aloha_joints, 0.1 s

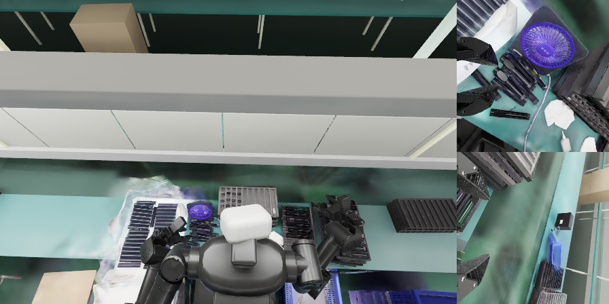R joints 4 -9 -46 -130 31 47 93, 374 -439 240, 74 33 -59, 41 -91 1, 92. L joints 57 22 27 -155 -20 46 -67, 189 284 132, 31 -38 -87, -77 -63 0, 33. Camera -89 41 1417, 54 2 -84, 3 -100 0
[0.987, 0.387, 0.478, -2.706, -0.341, 0.807, -1.163, 0.36, 0.078, -0.149, -0.808, -2.263, 0.535, 0.816, 1.630, 1.00]

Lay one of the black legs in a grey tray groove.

[1.024, 0.390, 0.431, -2.715, -0.371, 0.789, -1.133, 0.36, 0.078, -0.149, -0.808, -2.263, 0.535, 0.816, 1.630, 1.00]
